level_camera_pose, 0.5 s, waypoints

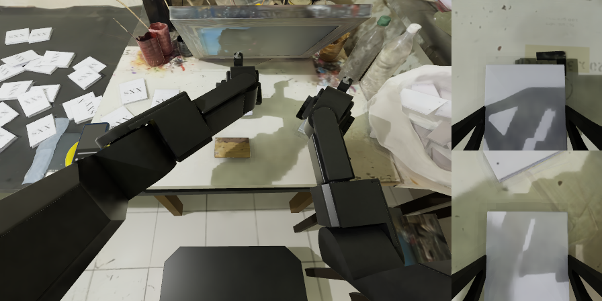R 286 485 379, 29 88 37, 80 -1 -60, 87. L 35 484 473, -1 89 46, 100 0 4, 87. Base. Camera 527, 0 86 50, 100 0 0
R571621345529588537580499440087 L509621368499589546600500504087 B500500500

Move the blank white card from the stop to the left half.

R561619349525587542586500449081 L495619366496588548600501506081 B500500497
